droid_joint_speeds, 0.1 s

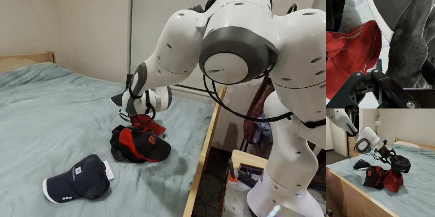R joints 48 47 -56 -126 57 186 103, 635 -227 212, 48 -58 -66, 32 -59 75, 60. Camera 197 531 565, 35 -84 -41, -90 -42 9

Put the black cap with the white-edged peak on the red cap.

[-0.26, -0.02, 0.30, 0.04, 0.02, 0.21, -0.06, 0.77]
